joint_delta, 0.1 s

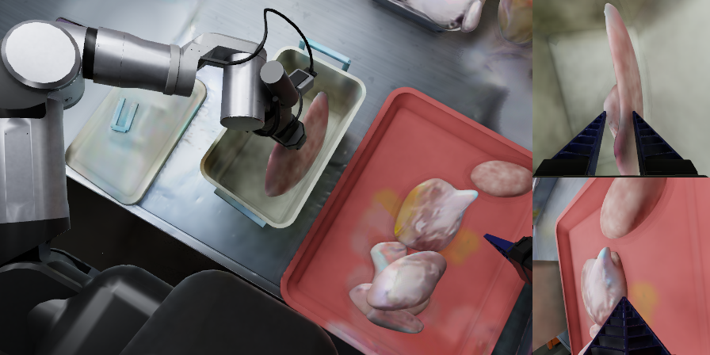R joints -33 -63 9 -56 -104 79 -97, 438 -389 69, 38 56 -74, -13 -76 -64, 0. L joints -97 58 -94 -99 96 51 36, 416 74 87, 17 -28 -95, -17 -95 25, 40. Camera 176 -3 914, 17 10 -98, 49 -87 0

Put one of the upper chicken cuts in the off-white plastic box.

L500500499503504504502501
